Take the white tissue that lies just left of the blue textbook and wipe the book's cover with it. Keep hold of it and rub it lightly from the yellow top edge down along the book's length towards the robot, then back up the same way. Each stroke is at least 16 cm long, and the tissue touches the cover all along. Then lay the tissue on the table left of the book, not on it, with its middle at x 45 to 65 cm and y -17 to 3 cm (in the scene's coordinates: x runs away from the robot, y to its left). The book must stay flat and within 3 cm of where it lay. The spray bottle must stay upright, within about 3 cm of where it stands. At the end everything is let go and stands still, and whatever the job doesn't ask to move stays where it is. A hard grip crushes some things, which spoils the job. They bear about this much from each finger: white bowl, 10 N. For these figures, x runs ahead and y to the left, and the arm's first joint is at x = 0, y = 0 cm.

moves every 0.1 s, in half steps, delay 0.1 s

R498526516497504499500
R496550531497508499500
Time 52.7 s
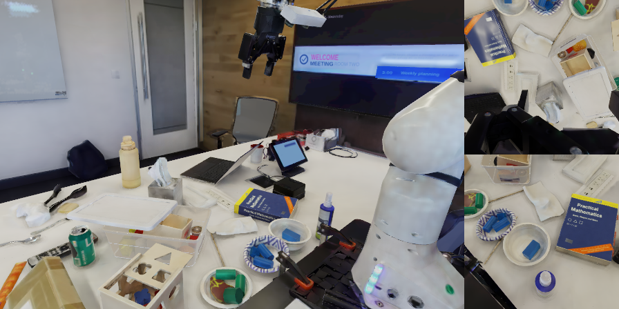C520 R519515435487597519431505427088e614453338

R495574544496512498500
R496590555494514499500
R496594560494516499500
R497572547497512499500
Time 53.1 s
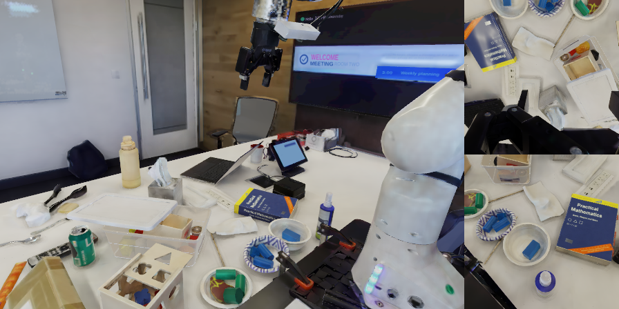C520 R518524440489598517429504430088e610451341

R497570547497512499500
R497570547497514499500
R500578550497516499500
R501566542497512499500
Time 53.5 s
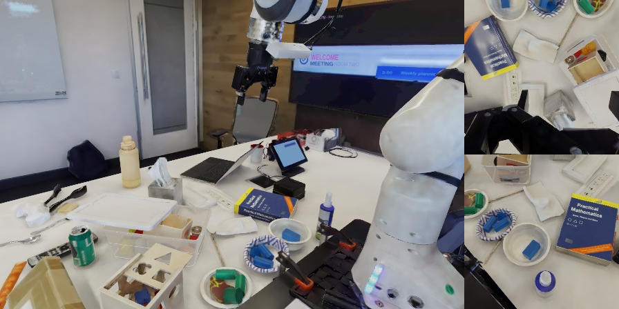C520 R517535446490598515425503434088e603448348

R500572543499512498500
R499574546499514498500
R500582550499516498500
R501568542499512498500
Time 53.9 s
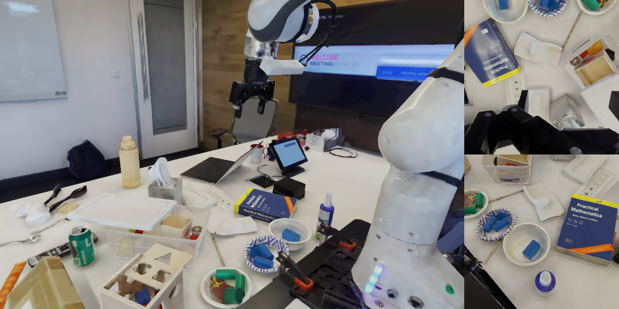C520 R516545451492599513422502438088e597446355

R502572544499512498500
R501576545499514498500
R500582550499514498500
R500566543499512498500
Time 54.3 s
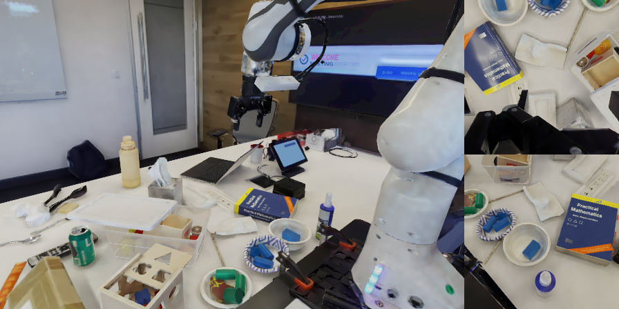C520 R516556456493599511419501442088e591445363

R499570546499512498500
R497572550498514497500
R495580554496516498500
R496564548499512498500
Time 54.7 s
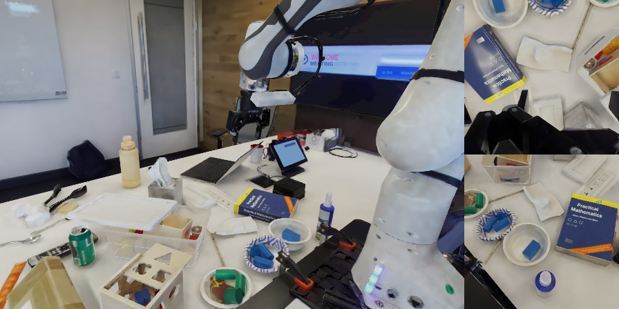C520 R516567460494599510416500446088e584446371

R494570549499512498495
R494574549497514499495
R494582549496516498500
R495568544497512499500
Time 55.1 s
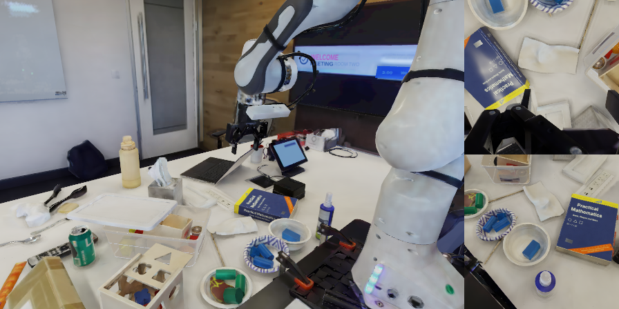C520 R516578465496600508413500450083e578448380

R492574543497514499500
R492578543497514499500
R491586544497516499500
R492570539497514499500
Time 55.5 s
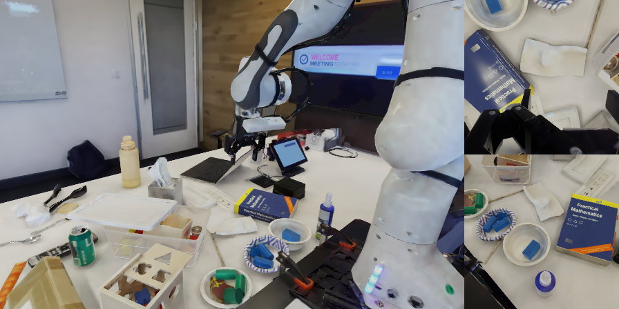C520 R516589469498600506411501455083e571452389

R492576539496514501494
R492578539496516501494
R491586542496516501500
R492572536498514501500
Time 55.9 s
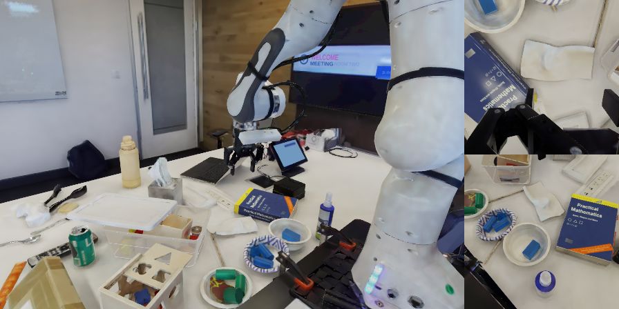C520 R515600473499600503409501459077e565457398

R492578536498514501500
R494582535497516499500
R494590535496516501500
R495574532497514499500
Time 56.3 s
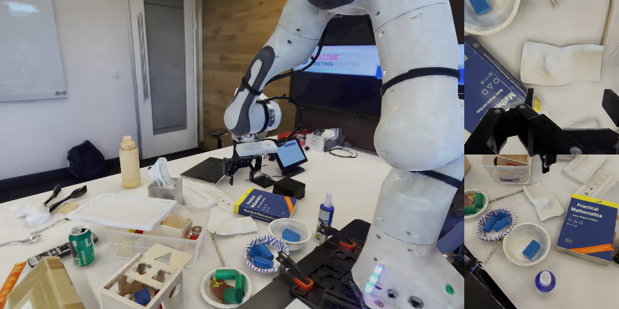C520 R515612476500600501407501464077e560464406

R494578530498512501500
R493584529501510502500
R493588529501508502500
R494576523501508502500
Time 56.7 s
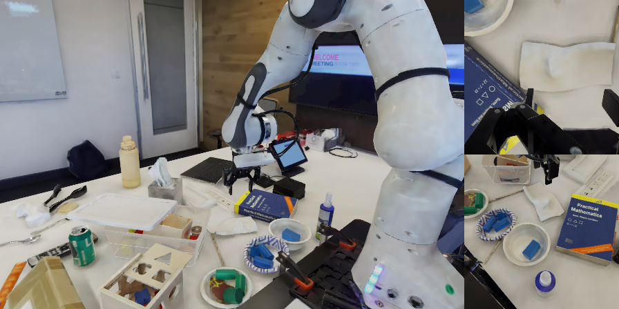C520 R515623478501600500405501467077e555472413

R493570522501506502500
R493560519501506502500
R492550517499506503500
R493544514499506503500
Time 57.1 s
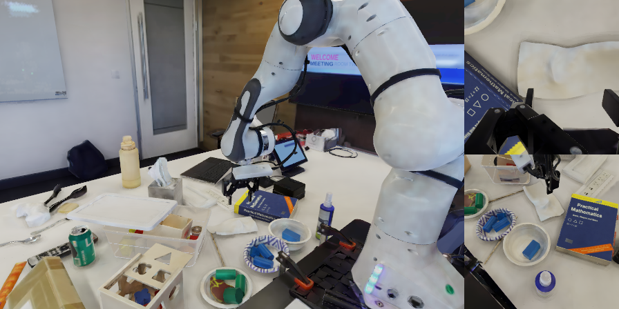C520 R515634480501600500405501468077e552479418

R493536514501506504500
R493530512
R492524510
R493522507
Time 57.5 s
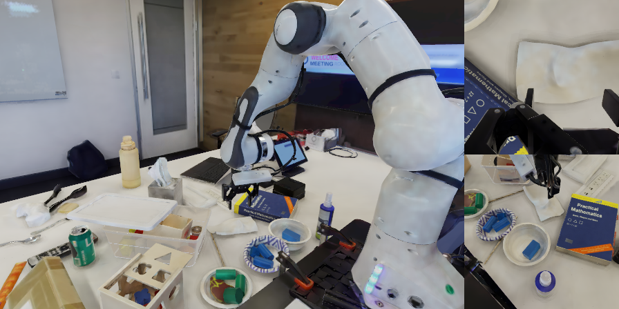C520 R515639481501600500405501469077e550484420

R493520507
R493520507
R493516507
R493510507
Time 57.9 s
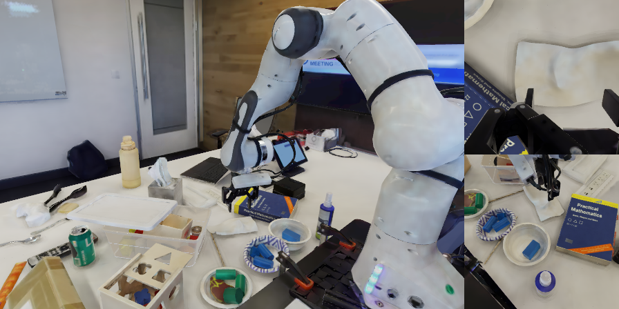C520 R515642481501600500405501469077e550486422

R492506505
R493502504
R493500504
R495500503
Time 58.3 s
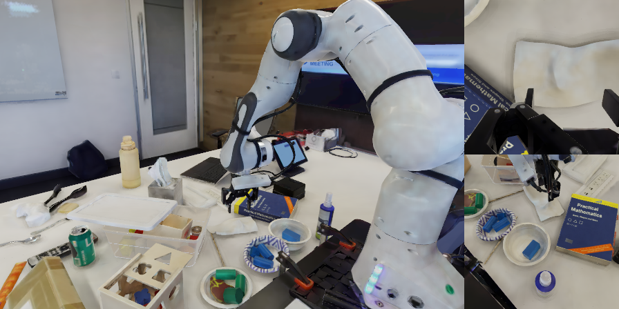C520 R514643481501600500405501470077e550487422

hold
hold
hold
hold
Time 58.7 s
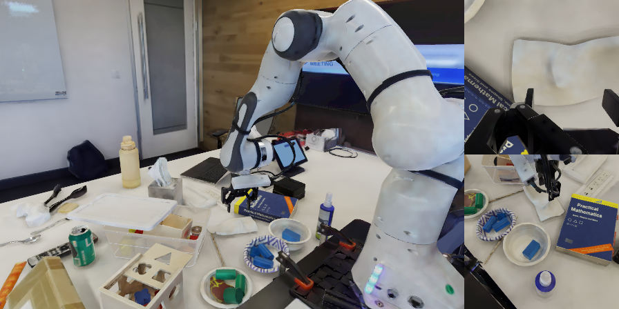C520 R514643482500600500404500471077e550488423

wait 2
R501526502
R502548503
R502562503
R502566503
R501560504
R499548506
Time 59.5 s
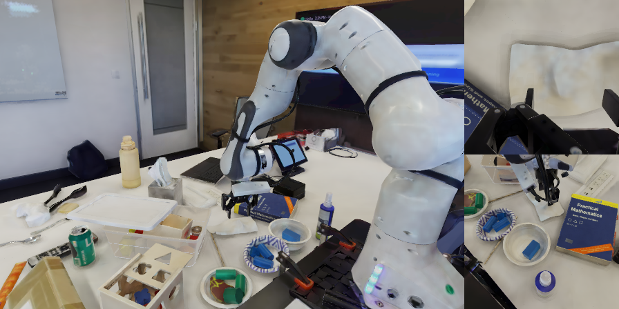C520 R514651481500600500404500471077e549493425

R497536507
R496526505
R498520504
R498518504
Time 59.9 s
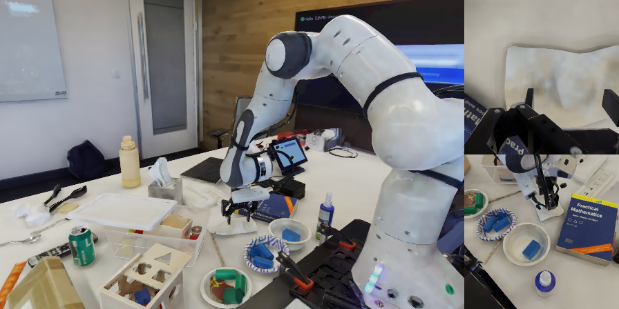C520 R514657482500600500404500471077e548498427

R499518503
R499520503
R499516503
R499512503
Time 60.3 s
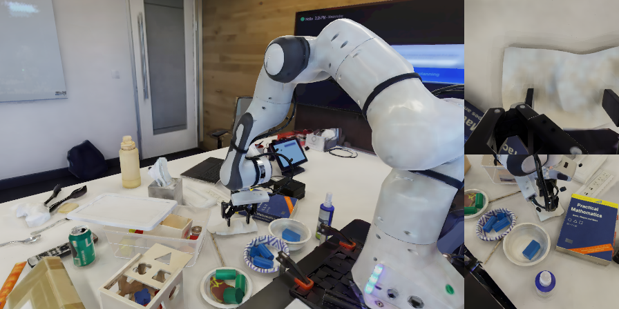C520 R514659482500600500404500472077e547500428

R499506503
R501502502500498500460
R500500500500498500460
R500498500500498500460
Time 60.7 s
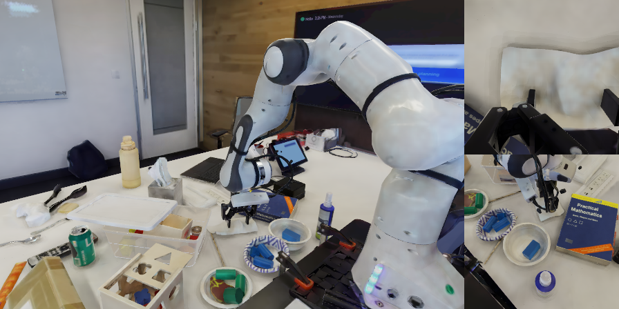C520 R514661482500600500404500472069e547501428

R502498499500498500460
R509502499501498497460
R510508493498500497460
R508510490498500497460
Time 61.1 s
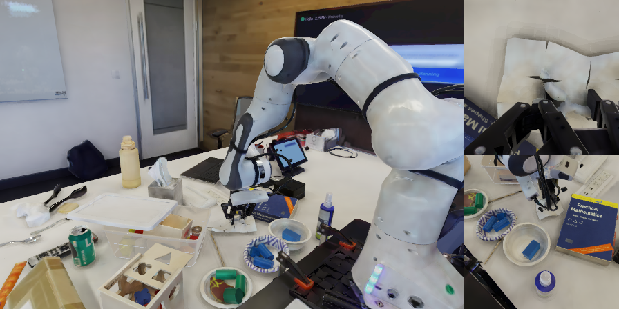C520 R513659483499600501404499471040e547500428

R508510490498500497460
R508508490498500497460
R508508490
R508508490
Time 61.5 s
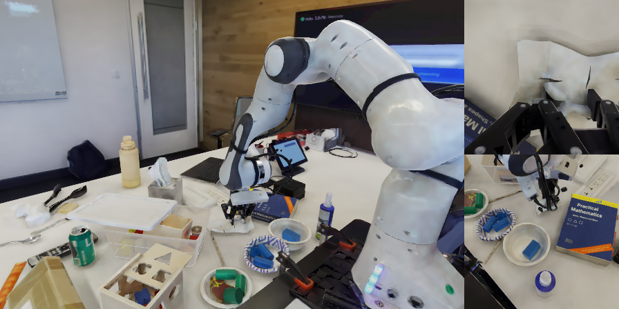C520 R513659483499600501404499471040e547500428

R508508490
R508508490
R508508490
R508508490
R509508492
R508508490
R509508492
R508508490
R508508490
R508508490
R509508492
R508508490
R509508492
R509508492
R509508492
R513476484498496497490
R521444477498494497490
R531400478498478497490
R537358480499464498490
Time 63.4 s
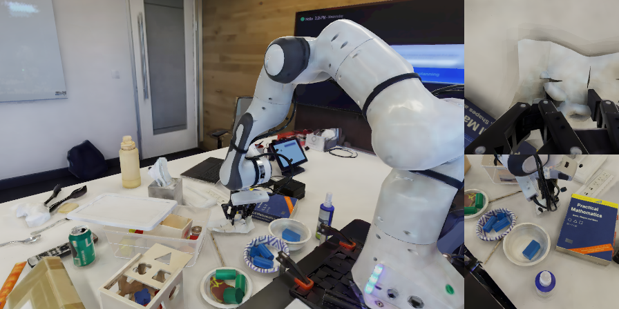C520 R514659482499600500405499469040e548499427

R538332518501454497490
R533354521499464498490
R534358545499460498490
R528392558500460500490
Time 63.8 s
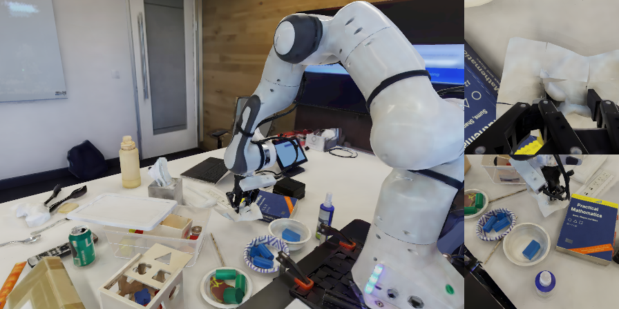C520 R518643485500600500412500453040e553488425

R521416572500458500490
R515432588500460500490
R507450572500470500490
R500462581500472500490
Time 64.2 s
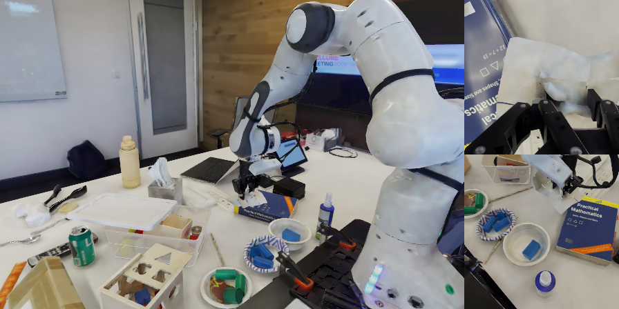C520 R522634493500600500422500437040e559483425

R499472589502470499490
R499480604502464499490
R499484589502472499490
R502492594502472499490
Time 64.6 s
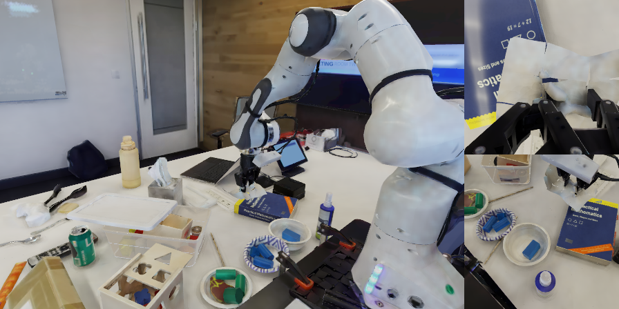C520 R523632503500600499432499427040e562486428

R502498599502470499490
R501500612503466501490
R502496594503474501490
R504510593503474501490
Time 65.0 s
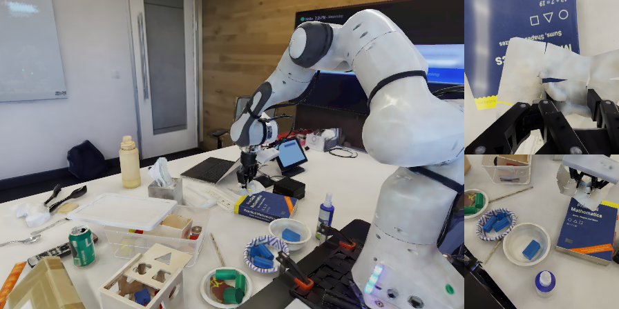C520 R524633514500600499443499418040e564493433

R507520591502474499490
R506526589503474498490
R506522582503480498490
R505522566504486499490
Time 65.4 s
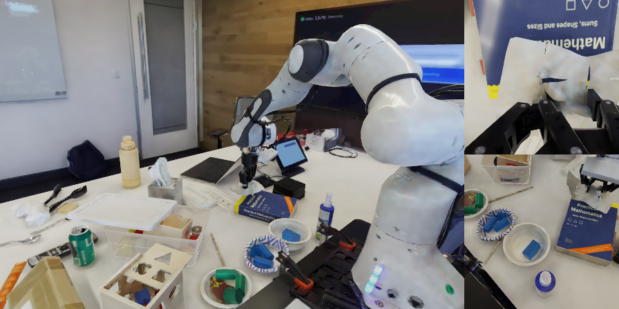C520 R525639523500600498453498412040e565503437

R502520551504492499490
R503514541
R502508537
R503498534
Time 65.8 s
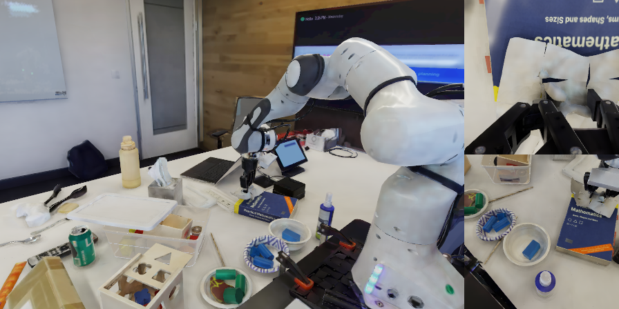C520 R525646527499600498457498410040e565511440

R502492532
R503492527
R502496525
R502502525
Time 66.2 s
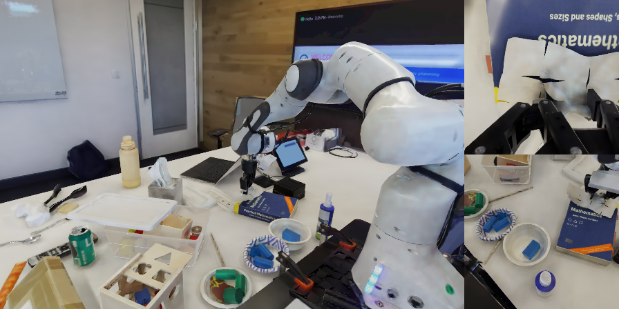C520 R525647528499600498457498410040e565514440

R504506524
R504506524
R504506524
R504506524
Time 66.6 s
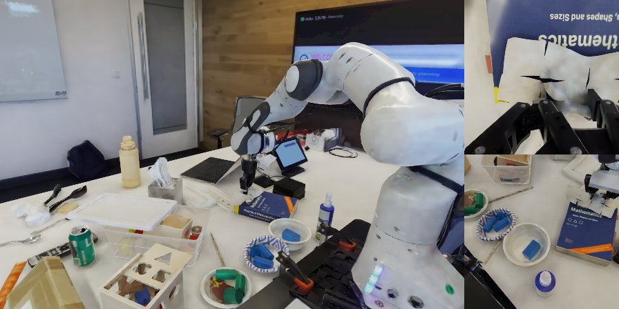C520 R525647528500600498457498410040e566514440

R504506524
R504506524
R504506524
R504506524
R504506524
R504506524
R504506524
R504506524
R504506524
R504506524
R524502515
R544500505
R571496492
R598494479
R599494476
R610494464
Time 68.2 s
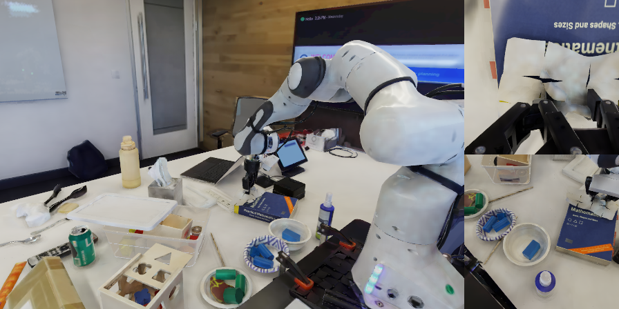C520 R529647528498600499456498410040e568512440

R614494454501496494490
R596492456501496494490
R601494450501496494490
R605494445501496494490
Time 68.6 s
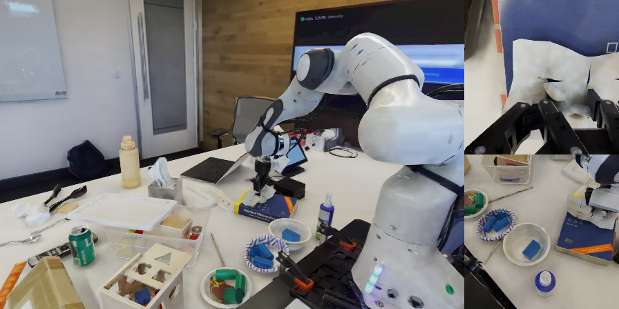C520 R540647525497600500456498410040e574507441

R591494453501496494490
R598494448500496493490
R604496447501496494490
R586496456501496494490
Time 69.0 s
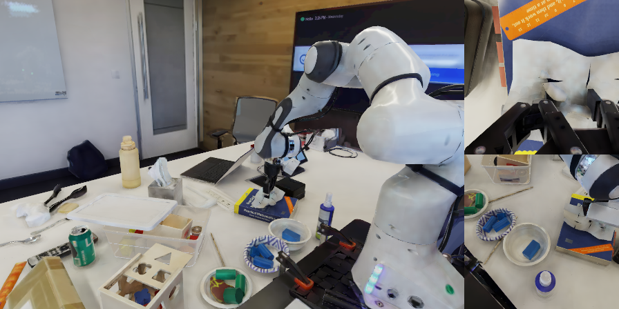C520 R550647520497600499456498410040e578502440

R592496451501496494490
R599498450501496494490
R604498447501496494490
R610500445500496493490
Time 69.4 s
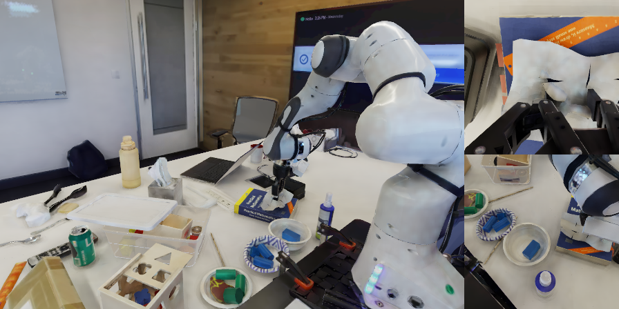C520 R559648516497600500456498410040e583498439

R599500450500496493490
R583502455501496494490
R561506465501496494490
R545510473501494494490
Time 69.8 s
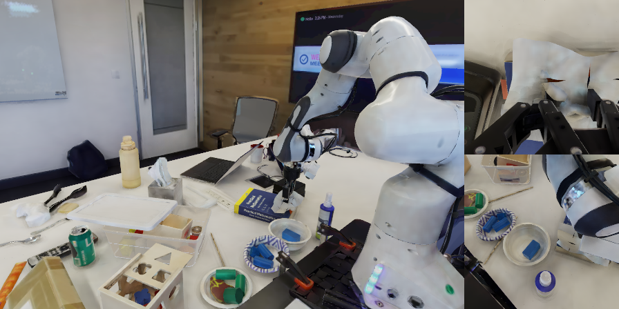C520 R569648511497600500455498411040e587495438

R521512484501494494490
R505514492501494494490
R477514505501496494490
R450514518501496494490
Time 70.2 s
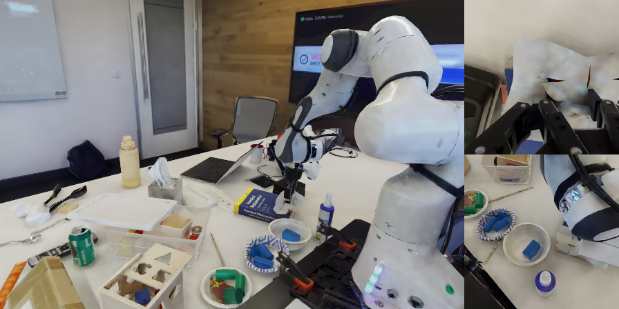C520 R570648511498600500456499410040e588495438

R452514517499496496490
R427514531
R414514540
R421514540
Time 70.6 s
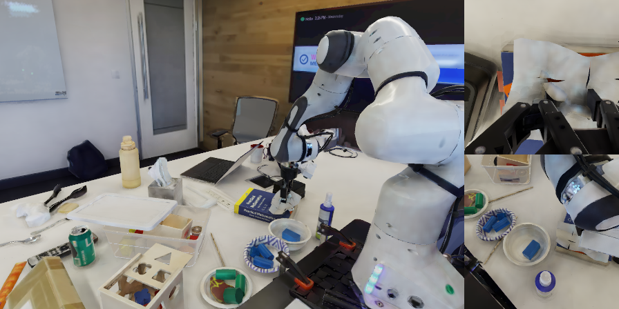C520 R565648512499600499459499409040e584496438

R412514548
R407514551
R419514548502506499490
R411514551503506501490
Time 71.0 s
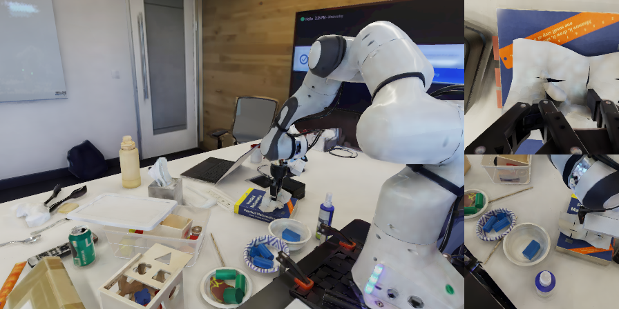C520 R555647516500600498460499408040e579499439

R406512554503506501490
R417512549503506501490
R410510552503506501490
R411510551504508502490
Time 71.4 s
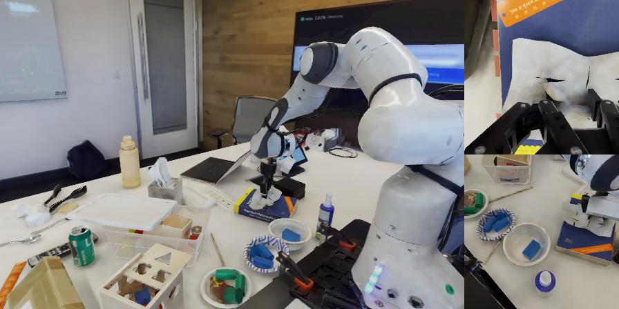C520 R545647521501600498460499408040e574504440

R414508551504508502490
R430508543504508502490
R440508539502508503490
R445508536502508503490
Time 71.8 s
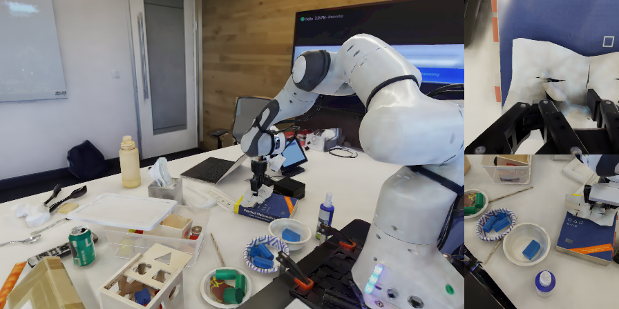C520 R536647525501600499460499408040e570508440

R448508534502508503490
R450508533504508502490
R453506531504508502490
R456506528504508502490
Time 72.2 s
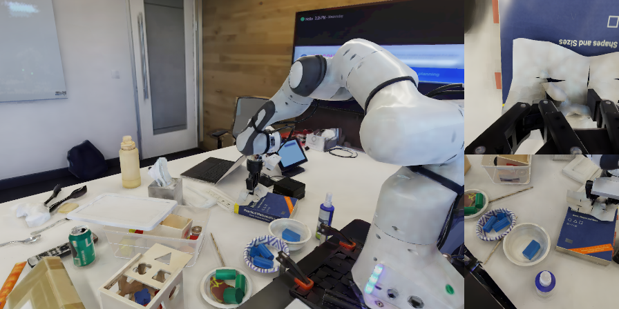C520 R531647527502600498460499408040e568512440

R460506526504506502490
R462506525502506503490
R462506525502508503490
R467506522503508505490
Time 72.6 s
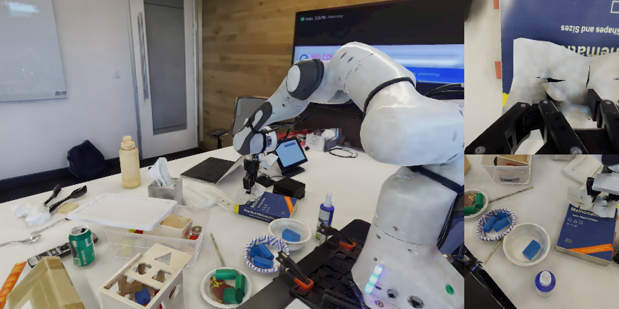C520 R529647529502600498460499408040e566514440

R472506519505508504490
R475506516505508504490
R477506515504508502490
R477506515504508502490
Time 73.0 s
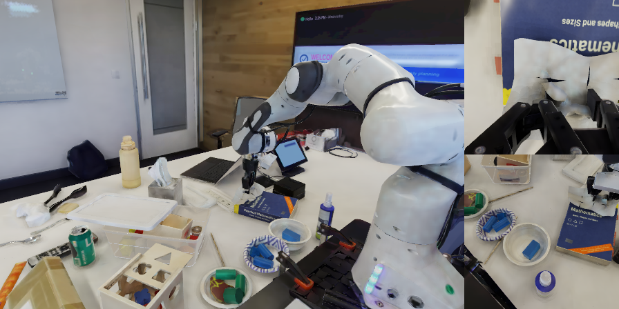C520 R527647530501600498460499408040e566515440

R478506514504508502490
R478506514504508502490
R480506513504508502490
R480506513504506502490
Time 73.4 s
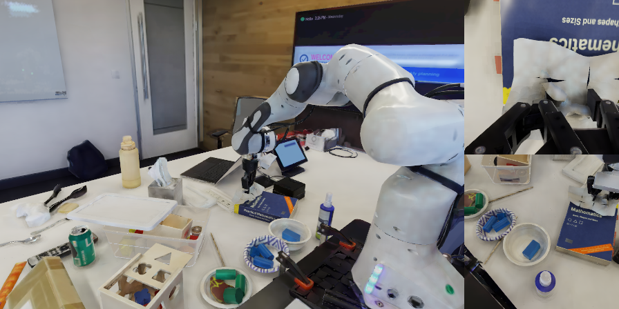C520 R527647530501600498460499408040e566515440

R480506513504506502490
R480506513504506502490
R480506513504506502490
R480506513504506502490
R480506513504506502490
R480506513504506502490
R480506513504506502490
R478478493504506502490
R477450472504506502490
R474438445504506502490
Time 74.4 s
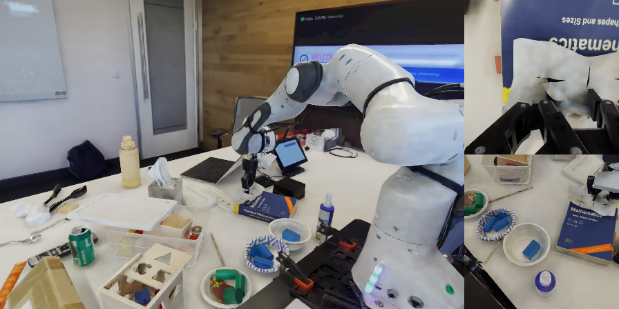C520 R527647530501600498460499408040e566515440

R473426422504506502490
R481414409503506501490
R494416425503506501490
R498420420504506499490
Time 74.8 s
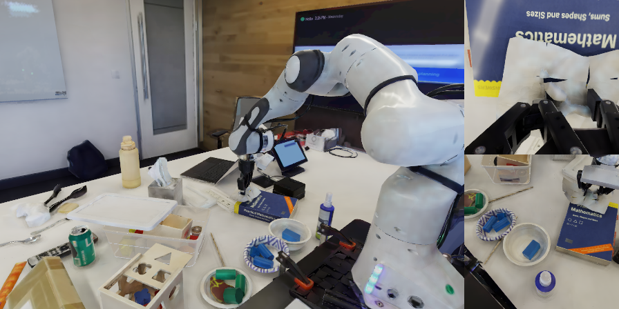C520 R522644520500600498460498408040e564507438

R497426416506506501490
R492432405506506501490
R492438419504506499490
R491448417504506499490
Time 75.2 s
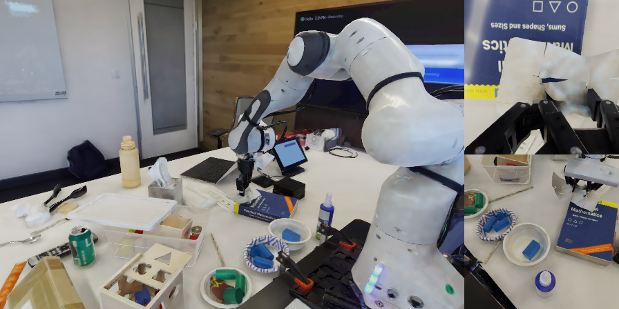C520 R520640509500600497460498408040e563497434

R490456416507506500490
R489464409507506500490
R492466426507504500490
R494482432507504500490
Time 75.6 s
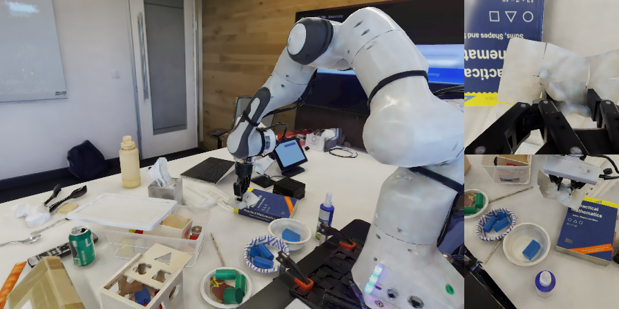C520 R517640496500600497459497409040e562491431

R497496440507504500490
R497514440509504499490
R498508456509504499490
R496522469509504499490
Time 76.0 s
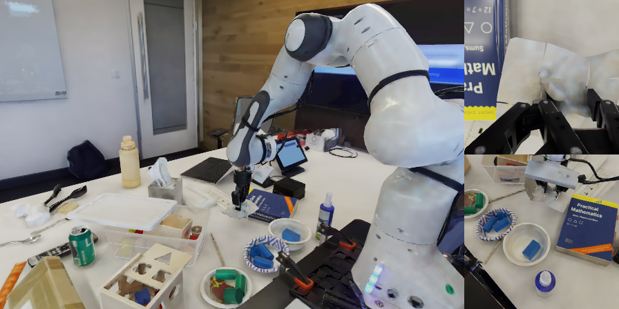C520 R516644485499600496459496409040e559489429

R496528483509504499490
R497534492509504499490
R496534498509502499490
R495528503509502499490
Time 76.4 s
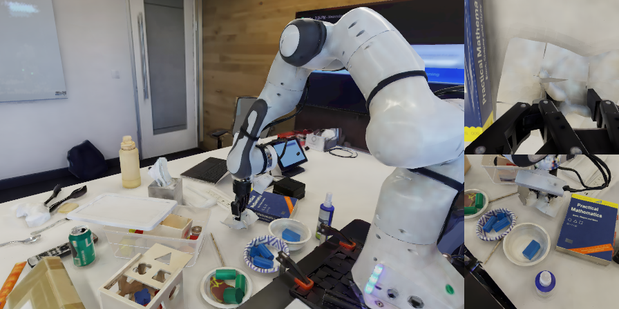C520 R516651478500600496458496409040e556492429

R492514510510502501490
R490506518510502501490
R489502524510502501490
R489500527510502501490
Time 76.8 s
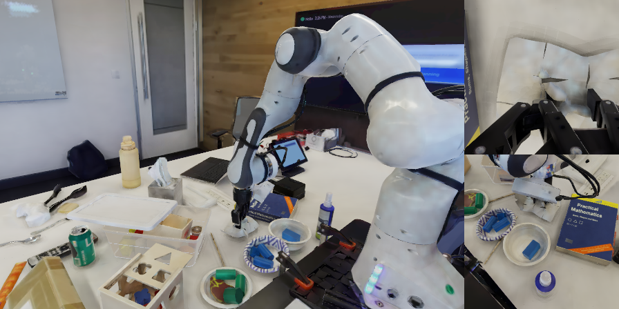C520 R516657475500600496458497409040e554496430

R489500527508502502490
R489502527507502500490
R489502527507502500490
R488500525507502500490
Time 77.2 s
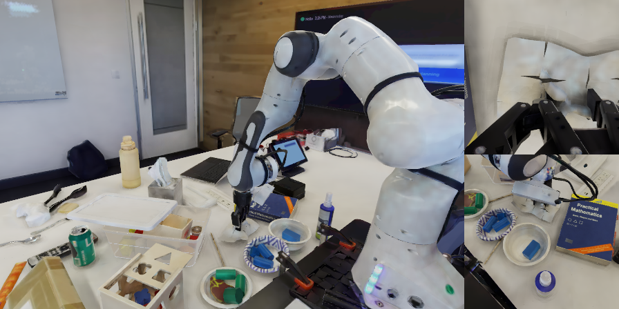C520 R516659475500600496458497409040e554498430

R488496525507502500490
R488496525507502500490
R488496525507502500490
R488496525507502500490
